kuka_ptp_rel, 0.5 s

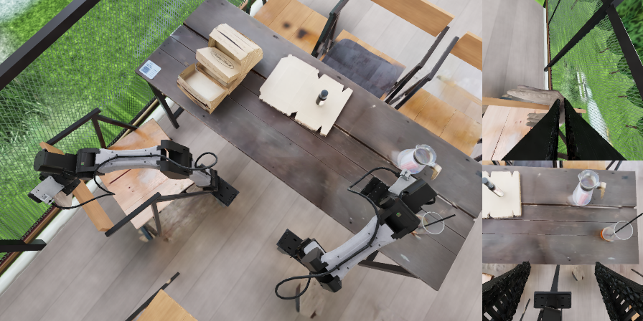R joints -14 77 100 -84 -6 -13, 276 -275 311, 48 0 -88, 0 -100 0, 94. L joints 131 102 101 -34 -13 -53, -364 600 293, -68 47 -56, 8 81 58, 9. Camera -112 0 1217, 21 16 -96, 61 -79 0

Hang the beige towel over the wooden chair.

L: PTP_REL {A1 4.20, A2 -5.74, A3 -12.51, A4 4.79, A5 0.96, A6 5.64}
L: GRIP(0.0)
